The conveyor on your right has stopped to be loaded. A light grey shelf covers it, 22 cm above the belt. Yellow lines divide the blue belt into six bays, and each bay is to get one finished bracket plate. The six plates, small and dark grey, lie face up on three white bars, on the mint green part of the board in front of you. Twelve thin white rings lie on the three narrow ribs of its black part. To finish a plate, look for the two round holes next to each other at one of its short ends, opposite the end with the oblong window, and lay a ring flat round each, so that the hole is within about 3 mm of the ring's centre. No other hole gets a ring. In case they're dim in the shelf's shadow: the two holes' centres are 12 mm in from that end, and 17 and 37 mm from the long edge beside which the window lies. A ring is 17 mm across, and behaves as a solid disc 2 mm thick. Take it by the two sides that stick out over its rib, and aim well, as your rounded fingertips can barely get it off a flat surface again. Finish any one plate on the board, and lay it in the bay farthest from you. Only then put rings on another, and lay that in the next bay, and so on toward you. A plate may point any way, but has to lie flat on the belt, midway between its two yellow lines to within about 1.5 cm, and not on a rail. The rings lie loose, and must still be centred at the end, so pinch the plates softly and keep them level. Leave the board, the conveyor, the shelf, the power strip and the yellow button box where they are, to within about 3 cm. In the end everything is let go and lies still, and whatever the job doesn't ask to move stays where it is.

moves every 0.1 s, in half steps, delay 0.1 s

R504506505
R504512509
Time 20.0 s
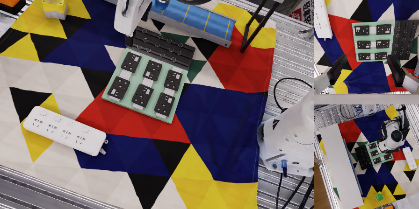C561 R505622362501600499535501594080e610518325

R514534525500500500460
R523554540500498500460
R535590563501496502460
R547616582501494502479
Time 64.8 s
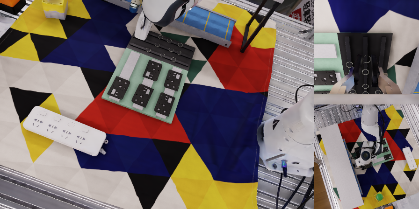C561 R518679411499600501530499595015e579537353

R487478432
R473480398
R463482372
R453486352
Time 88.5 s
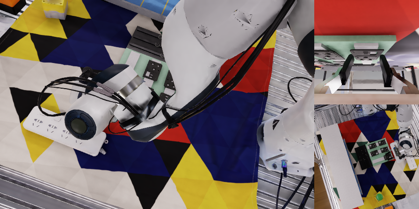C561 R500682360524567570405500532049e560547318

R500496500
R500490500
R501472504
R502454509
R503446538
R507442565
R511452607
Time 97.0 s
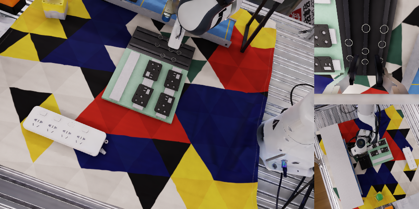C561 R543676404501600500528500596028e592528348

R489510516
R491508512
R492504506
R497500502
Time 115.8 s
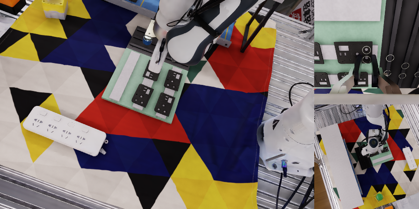C561 R529681384500600500530500595015e585530343

R503496498
R502496496
R502496496
R503496498
R503496498
R504496499
R504496499
R503496498
R503496498
R503496498
R503496498
R503496498
R502496499
R502496499
R502496499
R502496499
R502498499500500500514
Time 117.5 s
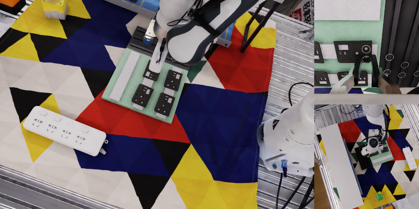C561 R530681384500600500530500595015e586529343

R502500499500500500512
R500500500500500500507
hold
hold
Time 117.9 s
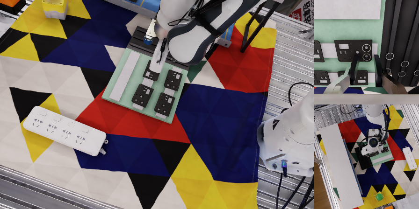C561 R530681383500600500530500595026e586529343

hold
R497492500
R497482500
R496478495500496497540
R494478492502492496540
R493482490504480489526
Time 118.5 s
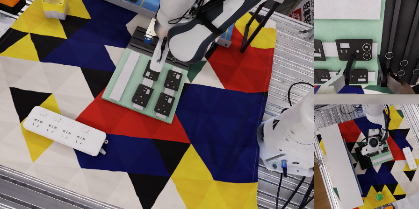C561 R530679383501600500529500596049e587528342

R493488490510470483507
R491494492515454474500
R486496495520442467500
R482498496523428460500
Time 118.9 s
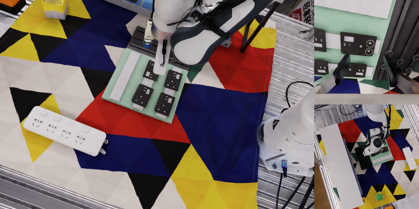C561 R531677382510599506510493599065e588527339

R479498498525420456500
R477502500527416452500
R477508502527412452500
R477516502527410449500
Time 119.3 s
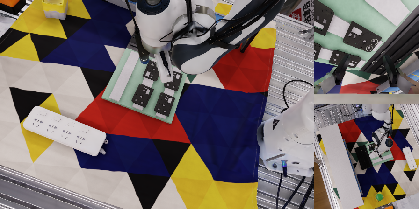C561 R531674380525593527468482593065e585527335

R477522502526408448500
R477524502525410446500
R476526501523414448500
R476524501519424453500
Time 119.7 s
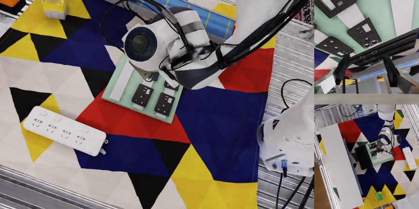C561 R530672380528580553426483565065e581529330

R477524500516434458500
R479522498510450467500
R482522499508462474500
R486522498504474482500
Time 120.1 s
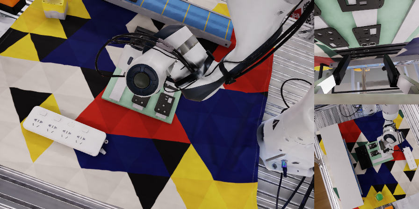C561 R528672379523570568408493538065e578530327

R488522497502480486500
R490524497500486487500
R493524498500490490500
R495524496498494491500
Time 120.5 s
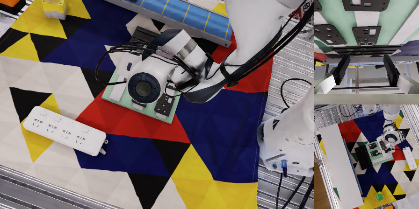C561 R527672379520567571405497530065e577531326

R495526496500496493500
R495526496498496494500
R495524496498496494500
R492518499
